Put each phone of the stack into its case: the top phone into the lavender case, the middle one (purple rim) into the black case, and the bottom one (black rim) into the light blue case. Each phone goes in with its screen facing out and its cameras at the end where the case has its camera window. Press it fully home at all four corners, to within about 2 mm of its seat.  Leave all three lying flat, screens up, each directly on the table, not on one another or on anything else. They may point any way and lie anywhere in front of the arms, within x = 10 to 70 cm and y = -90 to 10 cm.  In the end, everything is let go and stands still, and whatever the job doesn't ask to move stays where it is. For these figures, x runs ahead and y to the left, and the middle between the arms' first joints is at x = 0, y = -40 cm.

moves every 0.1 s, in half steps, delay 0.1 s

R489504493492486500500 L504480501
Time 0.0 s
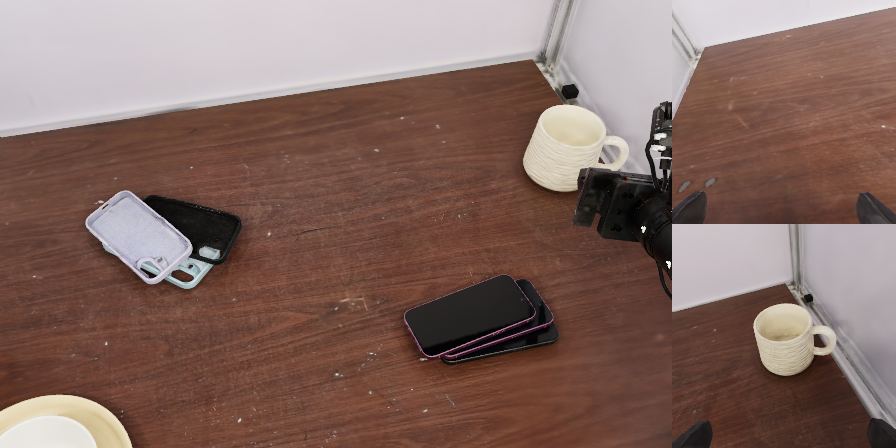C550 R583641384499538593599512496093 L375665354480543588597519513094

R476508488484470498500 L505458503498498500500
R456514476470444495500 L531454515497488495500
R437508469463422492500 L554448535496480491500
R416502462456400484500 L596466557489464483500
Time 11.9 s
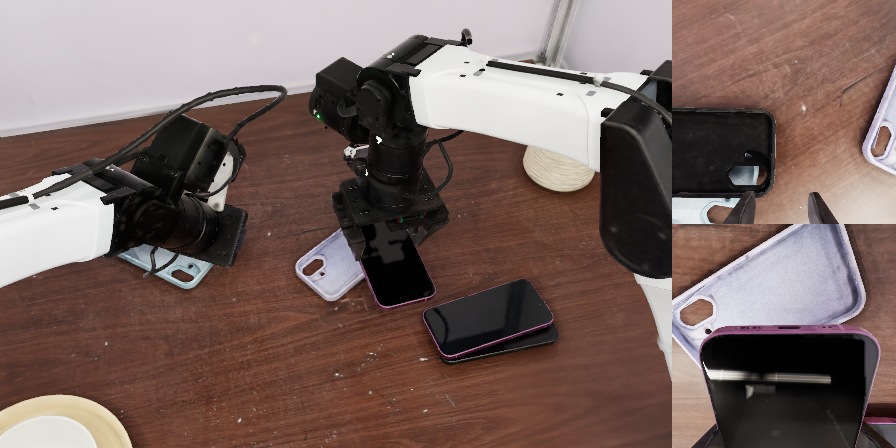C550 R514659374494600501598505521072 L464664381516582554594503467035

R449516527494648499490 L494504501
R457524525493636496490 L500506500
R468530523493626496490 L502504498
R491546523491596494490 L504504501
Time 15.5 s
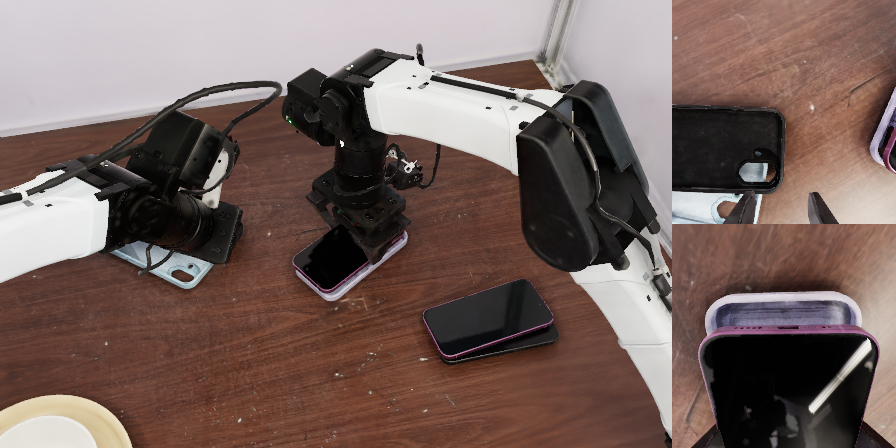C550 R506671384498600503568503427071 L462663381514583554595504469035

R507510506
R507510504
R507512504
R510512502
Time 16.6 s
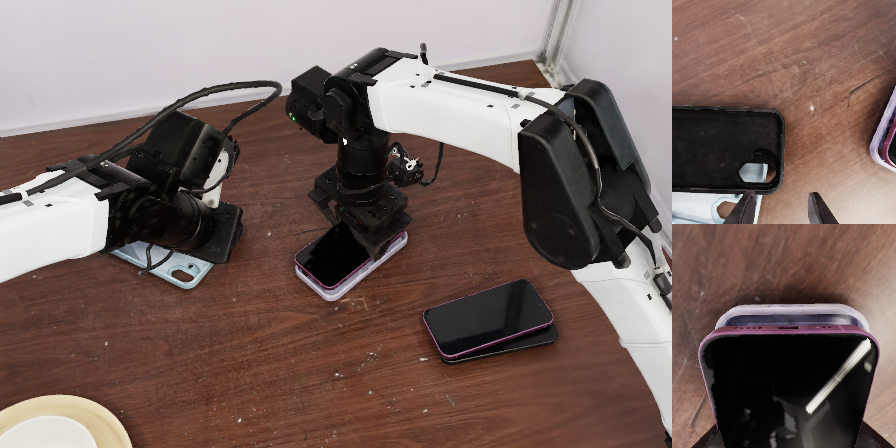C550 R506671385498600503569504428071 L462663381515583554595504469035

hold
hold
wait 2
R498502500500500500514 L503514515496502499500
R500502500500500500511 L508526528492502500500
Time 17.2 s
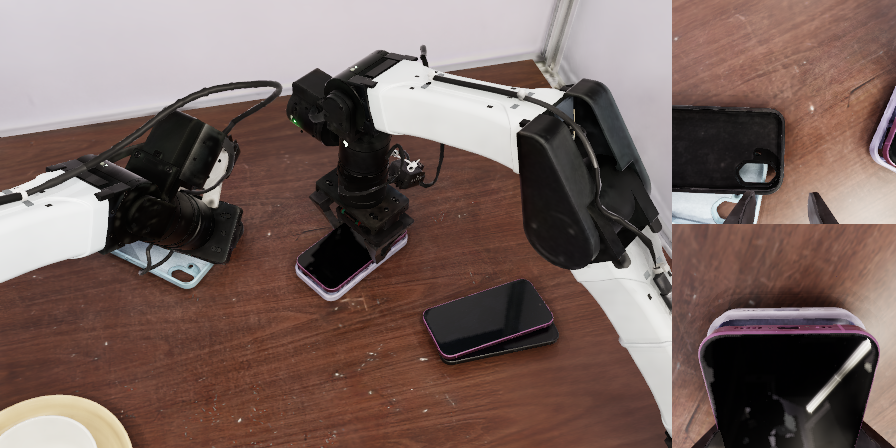C550 R507672385498600503569503428072 L462663381515583555595504469035

R496480501503500505510 L512540538489504502500
R495458505506500508500 L505556534485506505500
R491454502506500510500 L494560515484504507500
R486450499506500510500 L491556504487504505500
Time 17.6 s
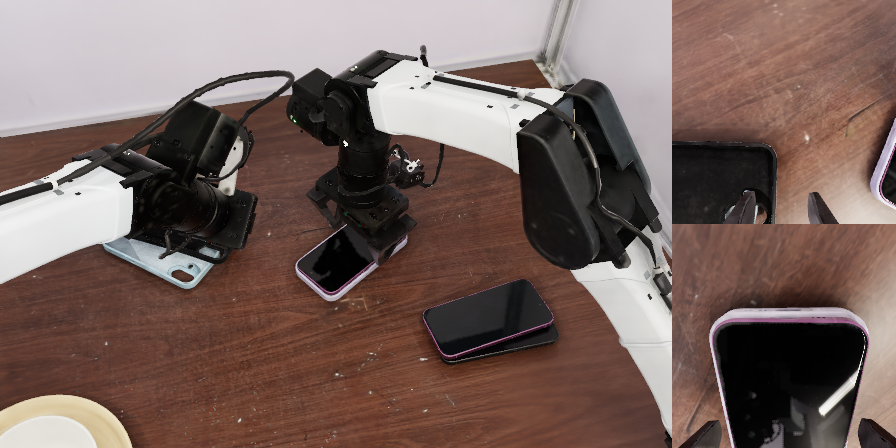C550 R506671385498600503569504428082 L466669390517583553594502467035

R482456496506500510500 L490544491488502506500
R479466493505500507500 L492532490493502505500
R482478496503500505474 L492522492495502503500
R485486494501500504474 L492516492
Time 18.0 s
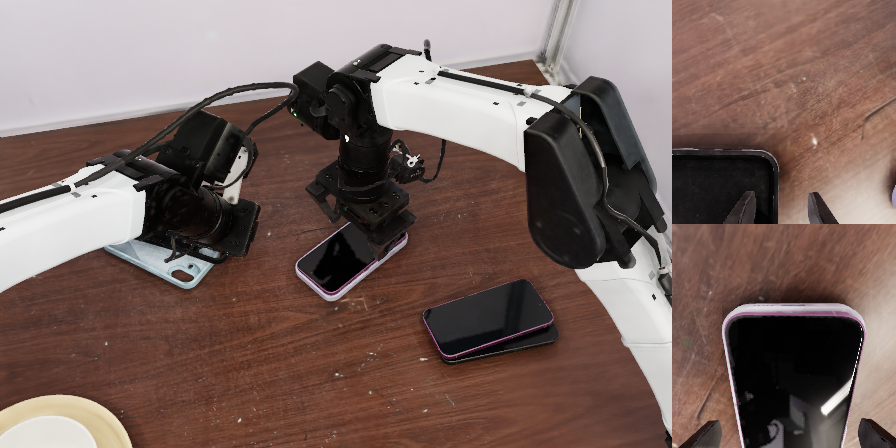C550 R506670386496600504569506428074 L466673389516585551594502467035

R485496494500500502468 L492514492
R487506493498500502485 L492514492
R487514493498500500490 L490516491
R488522491496500499500 L490516491
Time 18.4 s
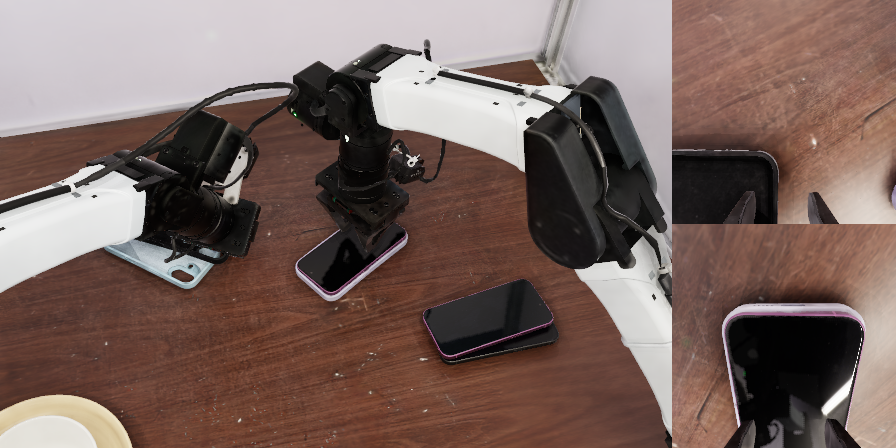C550 R506670386496600504569506428043 L466673390516584551594502466035

R488528491 L490516491
R490534490 L491514494
R490536490 L493508496
R491538488 L497504497
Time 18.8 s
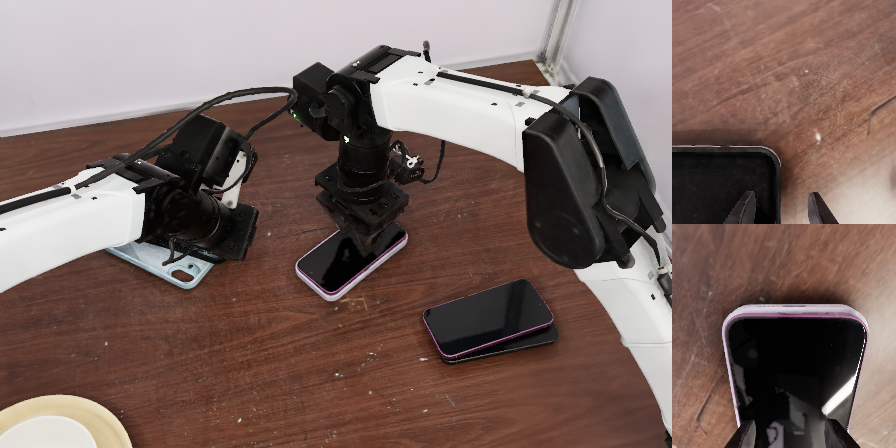C550 R506670386496600504569506428043 L465674389516585550594502466035

R492534488495500497500 L498502498
R493530486495502497500
R493526486495500497500
R493524486
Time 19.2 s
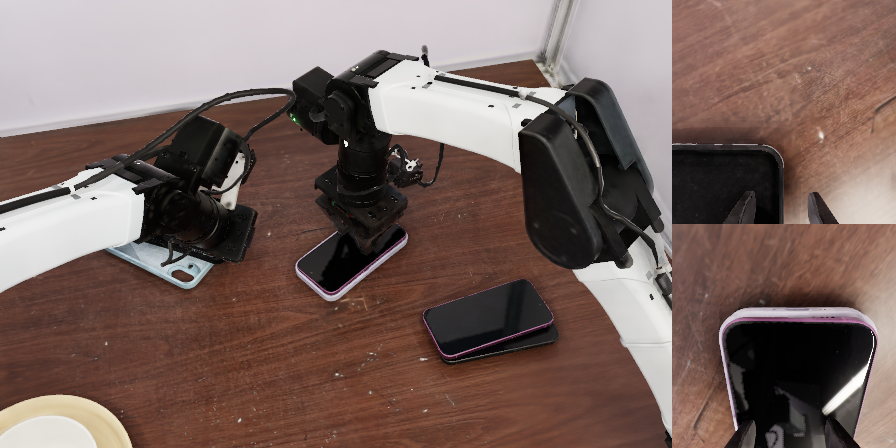C550 R506672386496600504569506428043 L465675389516585549594502466035

R493524486
R493524486495500497500
R493522486
R494520488
R496518491
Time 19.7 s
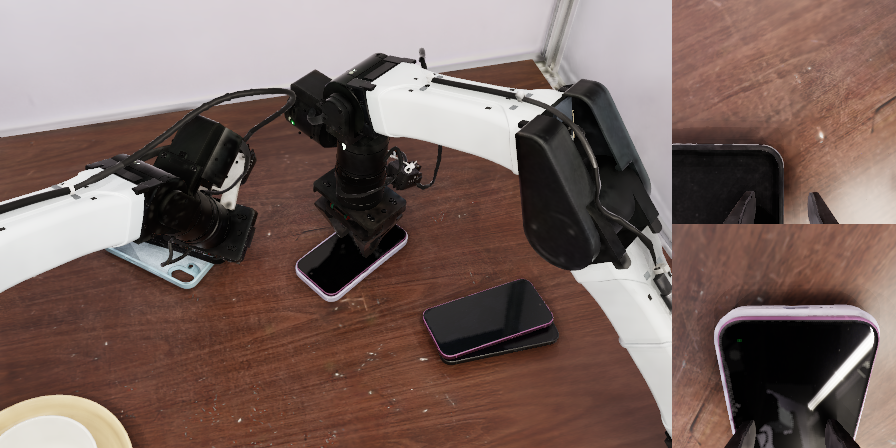C550 R505673385497600504569505428043 L465675389516585549594502466035

R495514493
R497508495
R497508495
R497508495
R497508495
R497508495
R497508495
R497508495
R497508495
R497508495
R497508495
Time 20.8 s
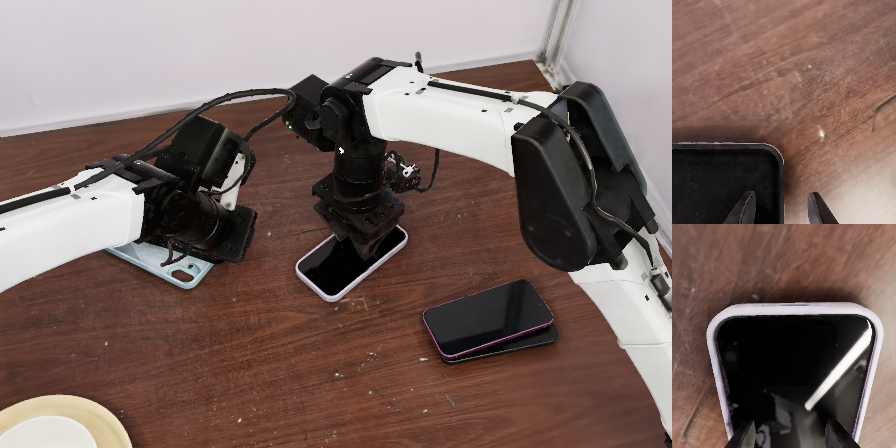C550 R505673385498600504569504428043 L464675388515586549594503466035

R497482495 L502498500500500500465
R497456495 L502498500500500500465
R499430494498492502500 L502498500500500500480
R506404491499486504500
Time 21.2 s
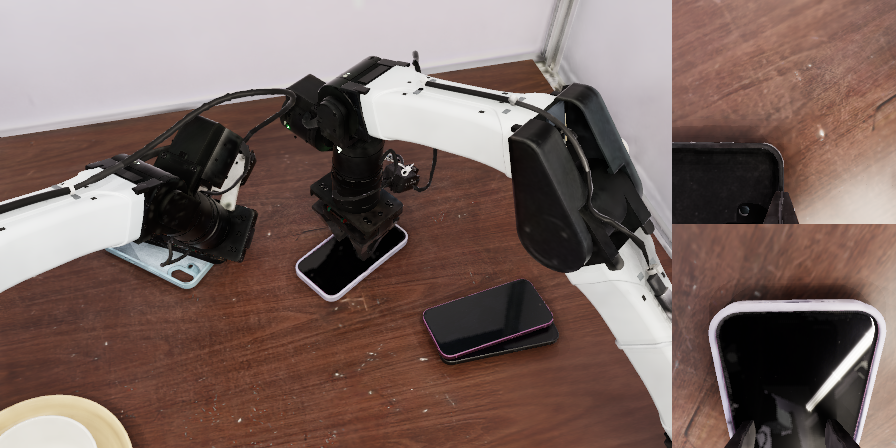C550 R504673385499600503569503428043 L464675388515586549594503466001

R524402483499462504505 L502474502
R538410476500442502505 L502450502
R555420465501410504510 L508426494502502498500
R567422458503386507507 L515412481502506498500
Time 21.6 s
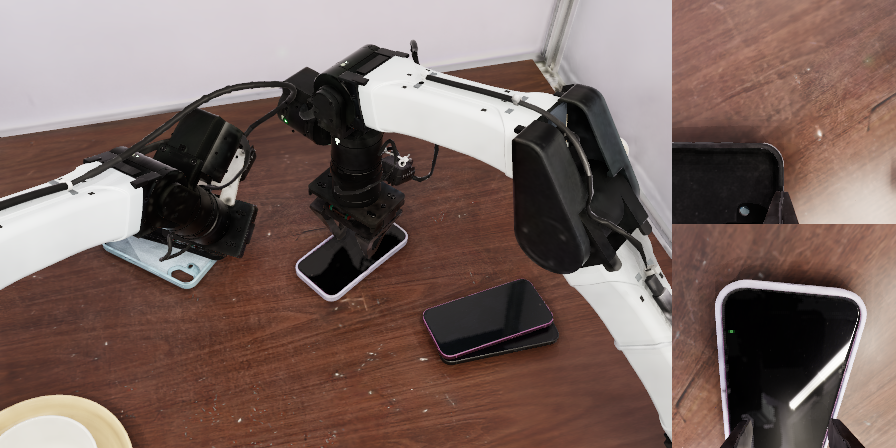C550 R507669382501600499579499439048 L465672389515586549594503466001

R571426459506368512512 L533428444502514500500
R560430469509360516508 L554428416505522497500
R557440474508356518512 L586434384512534494500
R558446478508354518507 L601450361512540494500
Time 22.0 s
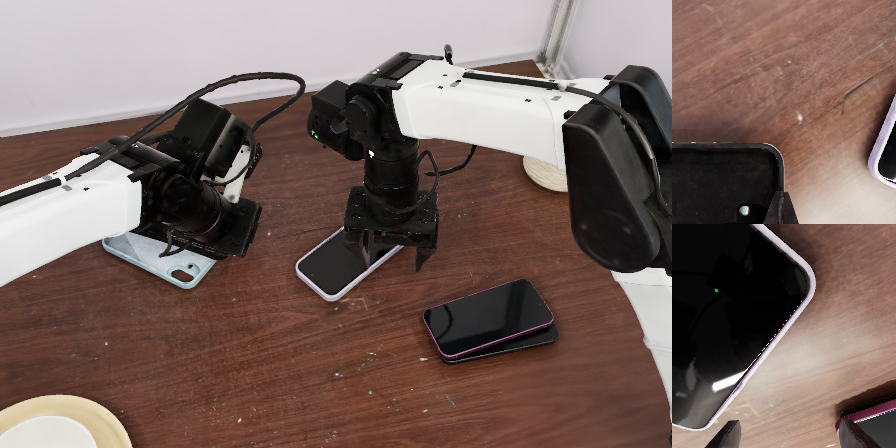C550 R518666372503600494600496492061 L468668382516587546592503461001

R560452479508352518512 L610466361514544493500
R561452477508352518508 L610474367514542491500
R559452476510352519512 L605476372515542489500
R559454475510352519507 L603472374515540487500
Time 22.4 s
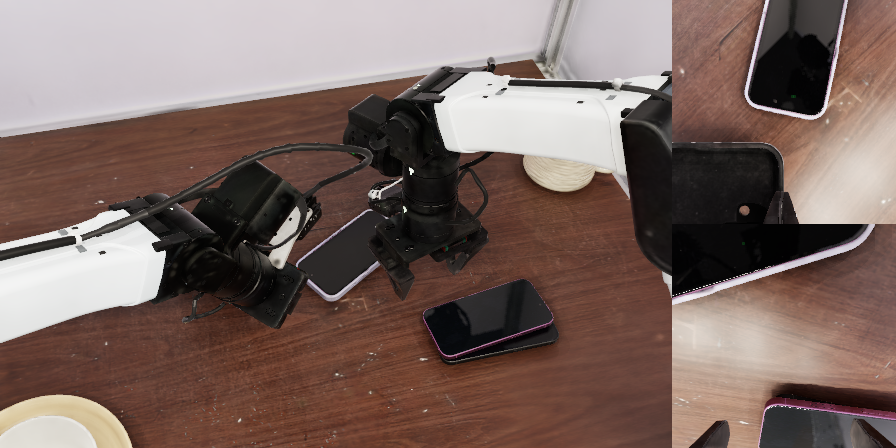C550 R529665365504600492583502555075 L484667358526587541581504442001

R559458476510354519511 L604468376516540485500
R558460478511358517507 L604466376516540483500
R551462485511372515509 L596470386514536485500
R546466488511384515505 L585474396514532485500
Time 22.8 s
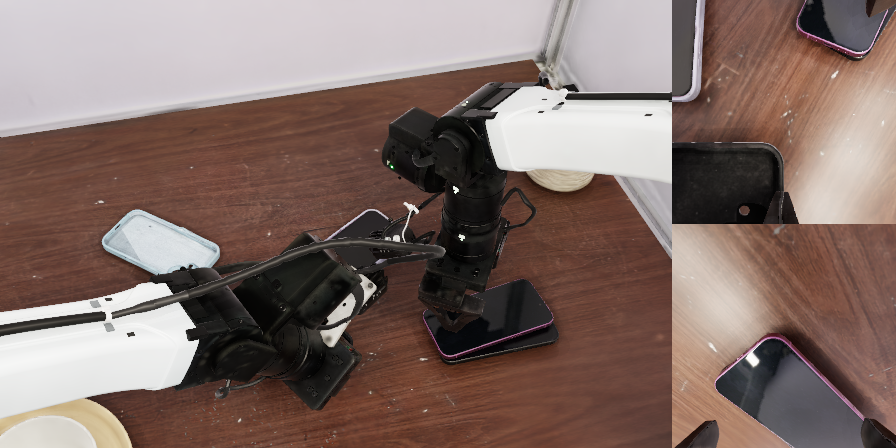C550 R540663358503600491525508596087 L502668335537585536565504424001

R536468494511406513506 L562484426511524486500
R531470497512424511500 L544496451511518488500
R519470506512450511500 L524514477509510490500
R512472511510468509500 L514530491508506492500
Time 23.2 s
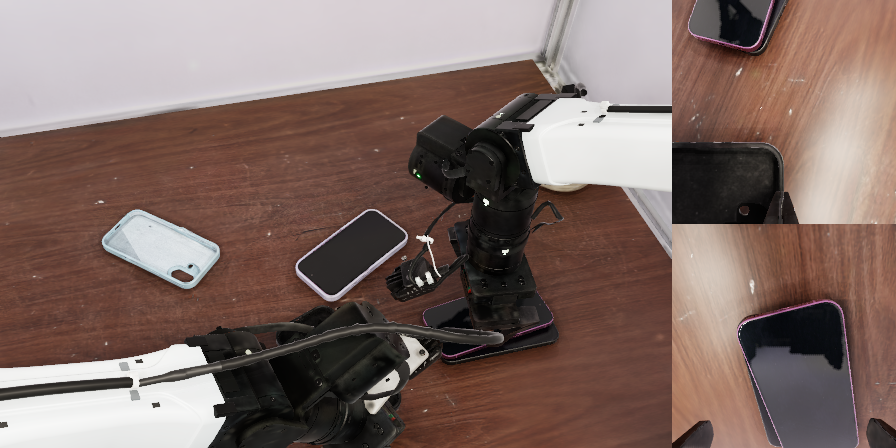C550 R544663356503600492486508599092 L511668324544583533556504417001

R507472514510482509500 L508544500506502493500
R507474514508490508500 L504556501505502495500
R508474512508494508500 L503556503
R508474512508498508500 L500550500
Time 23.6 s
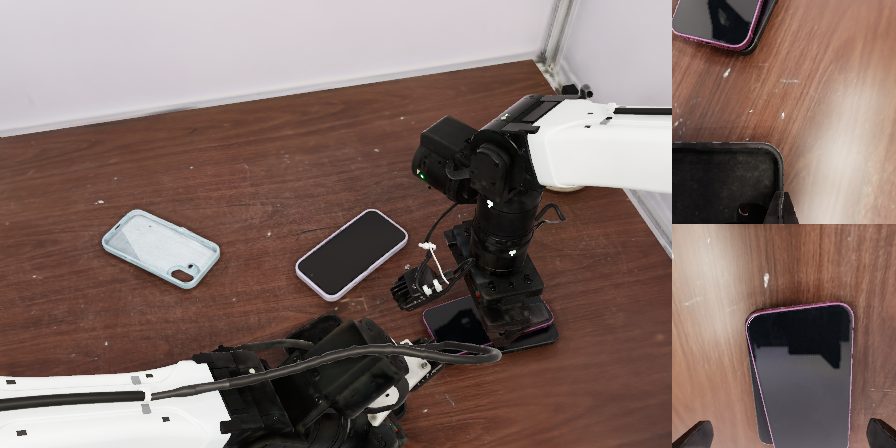C550 R544662356502600493479508598092 L512674324545582534556503417001

R506476510509498506500 L502530500
R503482507507500506500 L503514503503502495500
R502494502 L502508502503502495500
R502504498 L500508500
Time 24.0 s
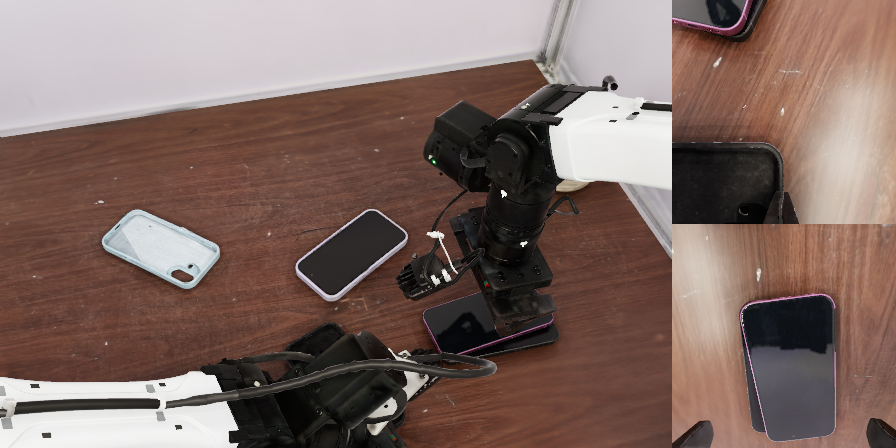C550 R544659358499600497478503598092 L512677324546582534556503417001

R502506498 L498510498
L497512497
L497510497
L500504500
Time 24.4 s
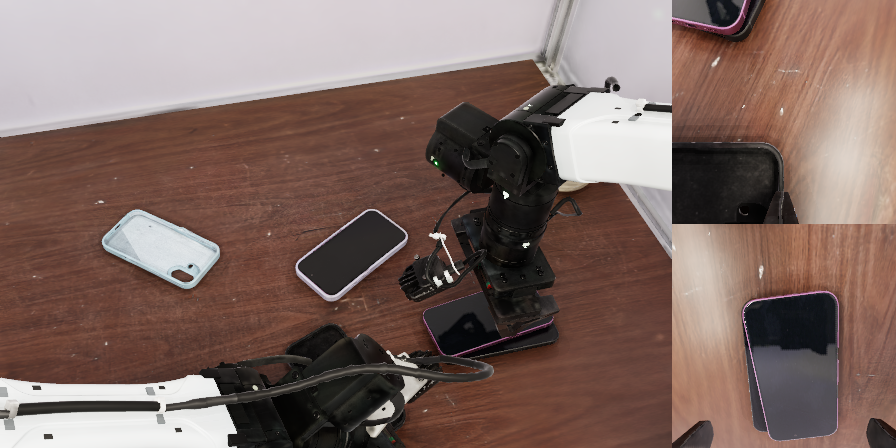C550 R545659357499600497478503598092 L512678324547581535556503417001

hold
hold
hold
hold
R496522507497490495500
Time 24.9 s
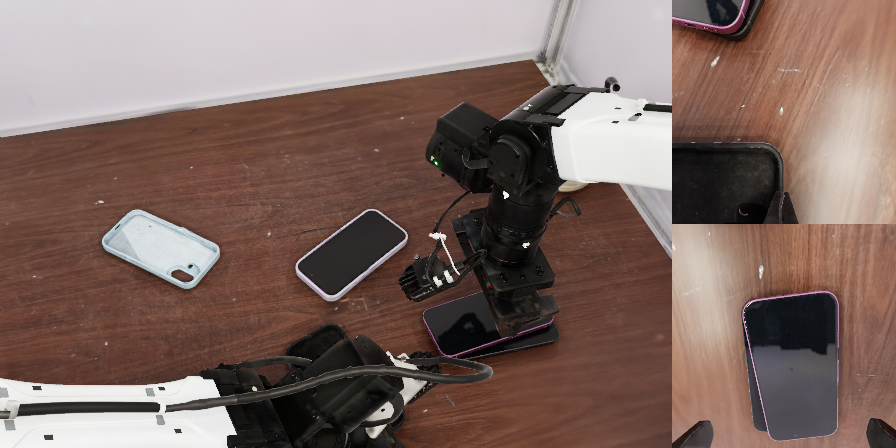C550 R545659357499600497478503598092 L512678324547581535555504417001

R491544512494482490500
R491558514494480488500
R491558514498482491500
R491546512502486498500
R494540507504490501500
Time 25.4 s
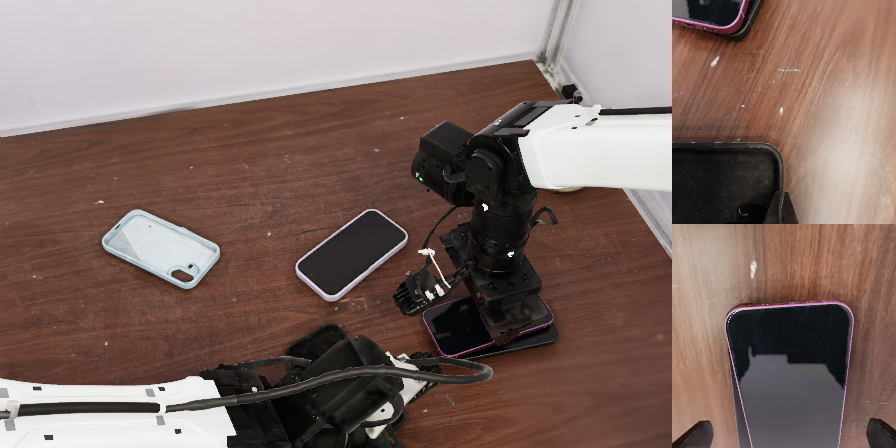C550 R544668359504600494472507596092 L512678324547581535555504417001

R497538503502492500500
R497536503
R495524503
R496514501
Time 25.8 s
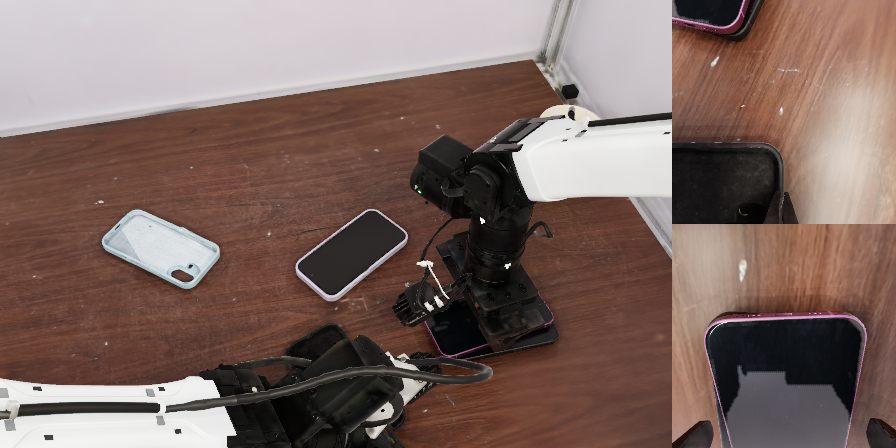C550 R544672359504600495470506595092 L512678324547581535555504417001

R496508501
R498506500
R500506498
R501506496
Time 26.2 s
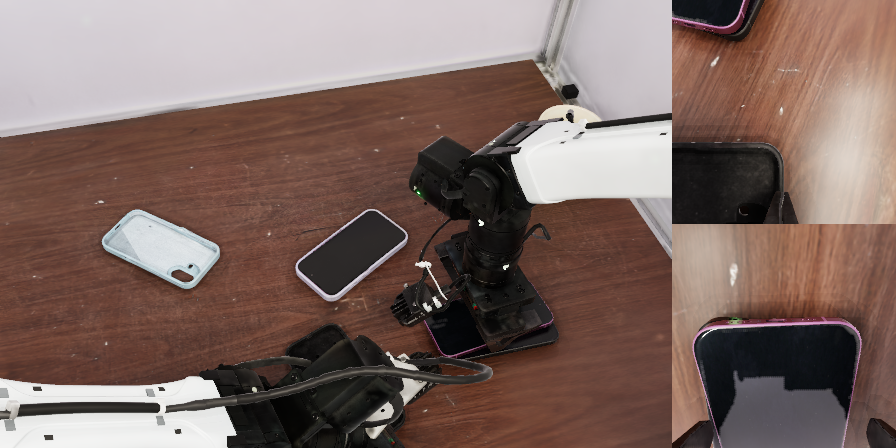C550 R543672360503600496470505595092 L512678324547581535555504417001

R501506496
R501504496
R500504498
hold
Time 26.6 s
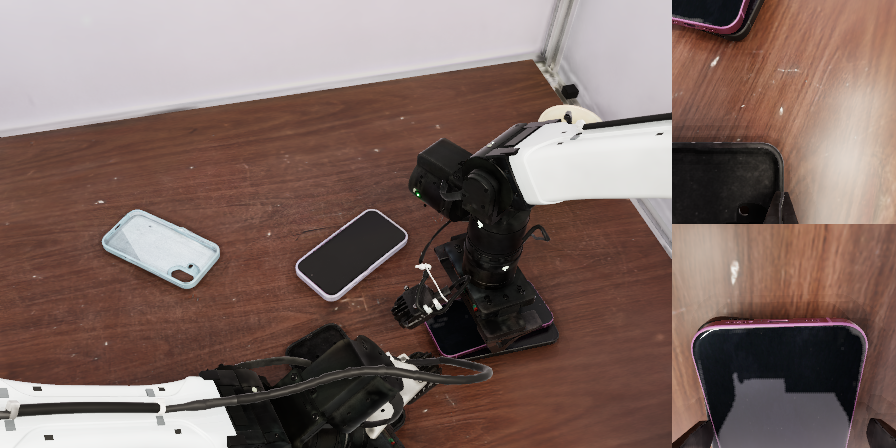C550 R544673360504600495469506595092 L512678324547581535555504417001

hold
hold
hold
hold
L500502498500500500534
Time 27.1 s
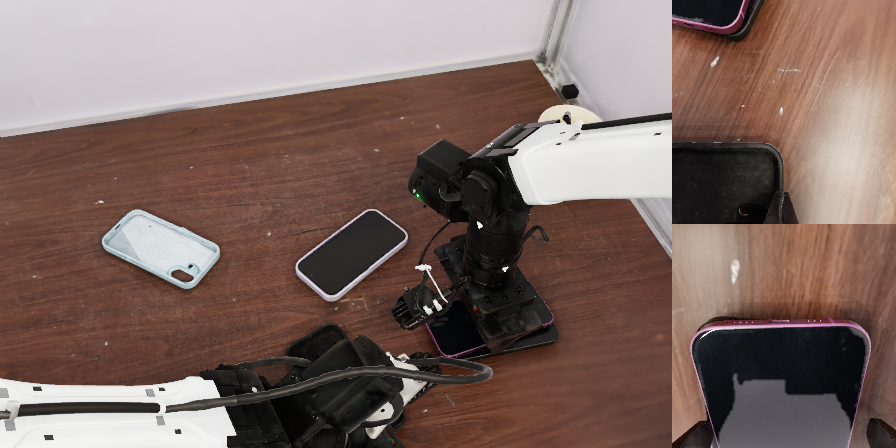C550 R544673360504600495469506595092 L512678324547581535555504417001

L500502498500500500534
L500502498500500500527
hold
hold
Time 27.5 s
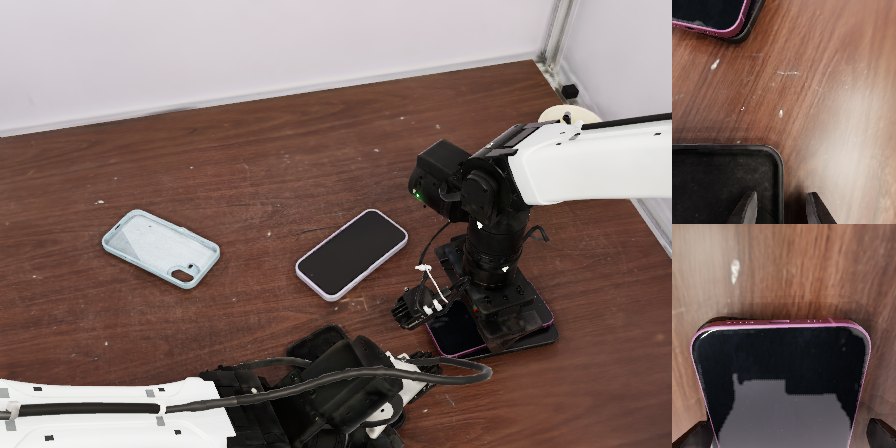C550 R544673360504600495469506595092 L513678324548580535555504417033

hold
hold
R500498500500502500463 L498476500
R500498500500502500463 L498448500
R500498500500502500474 L480422516497496503500
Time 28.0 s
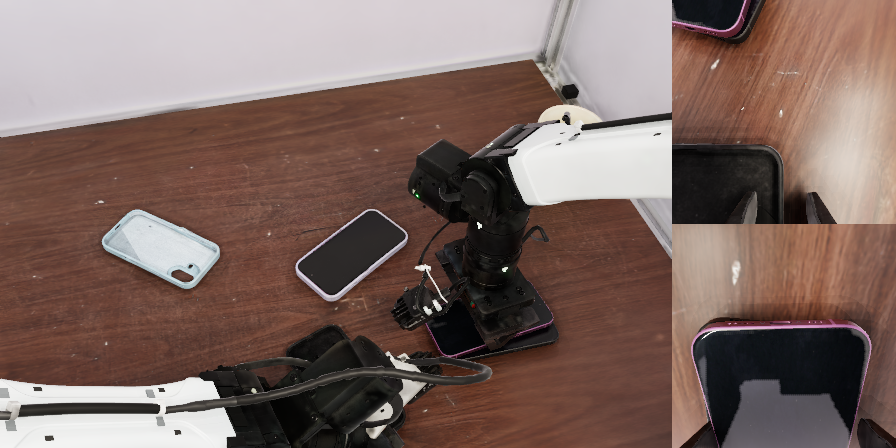C550 R544673360504600495469506595077 L512678324547581535555504417033

R500498500500500500484 L465390535497492503500
R498474500500500500484 L432390575497482503500
R498448500500502500484 L397404612495474505500
R484428490500516500490 L368434630491468510500
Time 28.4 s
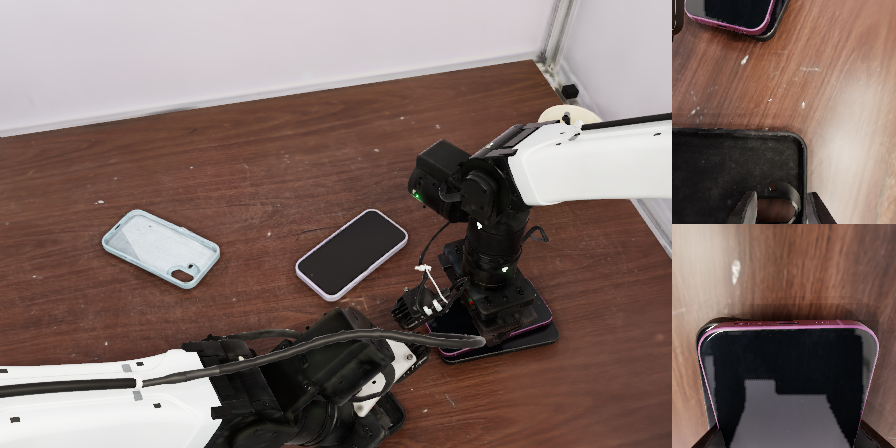C550 R544673359505600494469507595072 L504669331542584535560504420033

R467408484502530502490 L356460629488468516500
R434418464503562507490 L360468620486472515500
R414436445505588507490 L369466614485474513500
R403456433503610507490 L374470611483476512500
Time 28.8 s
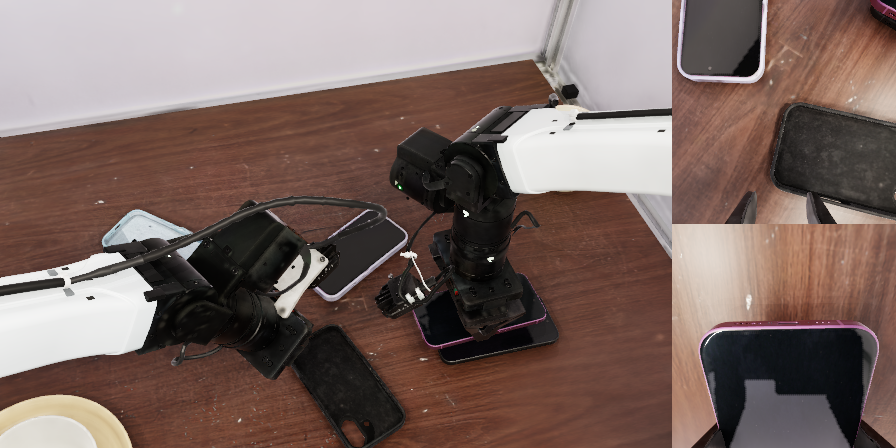C550 R538666357505600494481506598072 L483667351530588538573504432033

R393466428502624509490 L373484608480476514500
R387474431502634511490 L381500588478480515500
R386482433500638508490 L392508570476482513500
R389490440500634508490 L418504545479488512500
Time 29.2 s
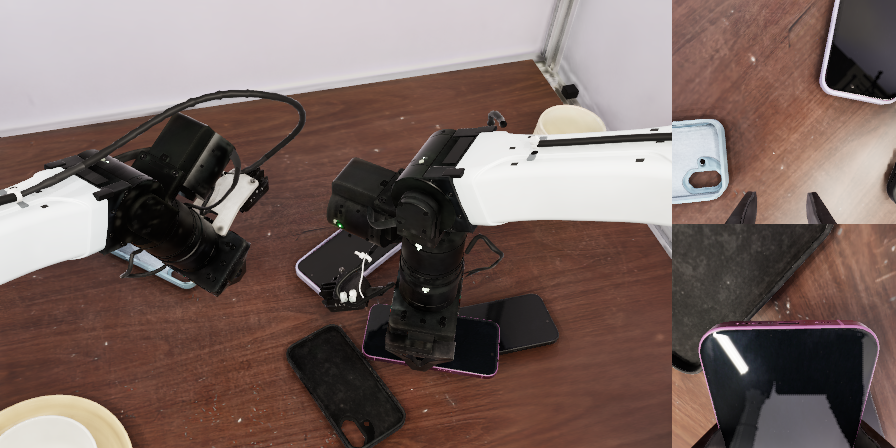C550 R521663343501600497535503594072 L462665372519591536584505445033

R391494448502630509490 L440496531484492509500
R412508474502606509490 L467492511488496506500
R427520496503582507490 L482492498491500504500
R447522515502556509490 L494492490491502502500
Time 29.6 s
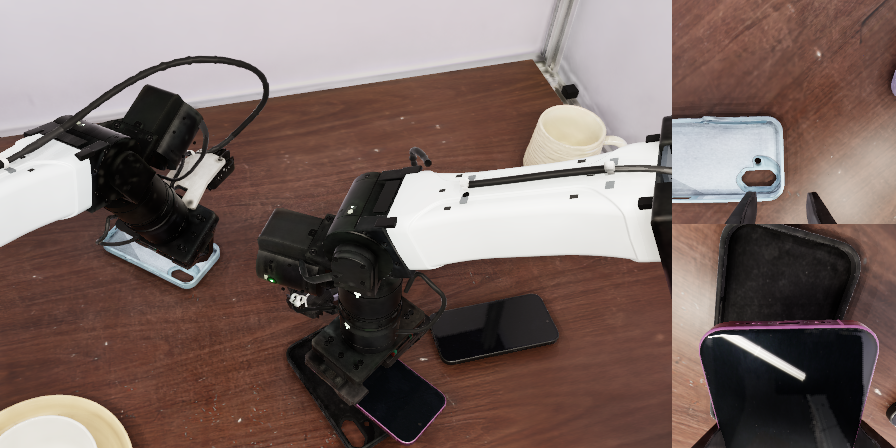C550 R508667334500600498575501567072 L454666377514594532586505449033

R456518523502536509490 L497490493
R465502521504522511490 L499490496
R469488520504514511490 L498490498
R471482518504510511490 L498490498
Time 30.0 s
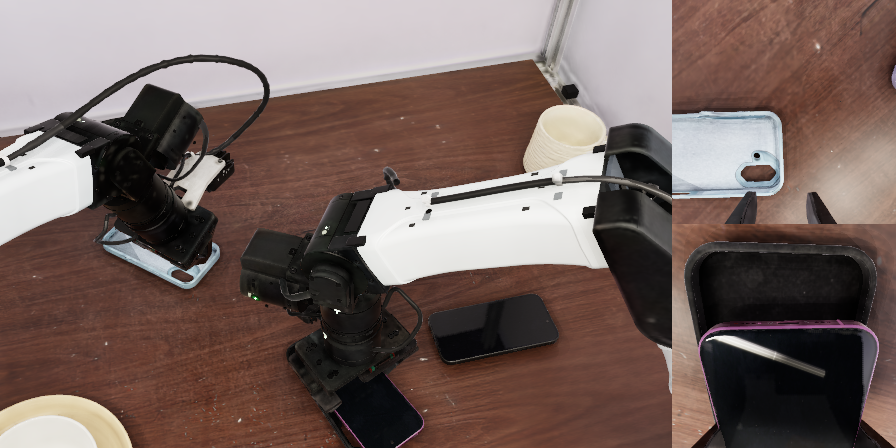C550 R506672335501600498582500557072 L454666376514594531585504448033

R476480517504508511490 L498494500
R478480515502506511490
R480482516502506509490 L496502499
R481482512502504509490 L498502500
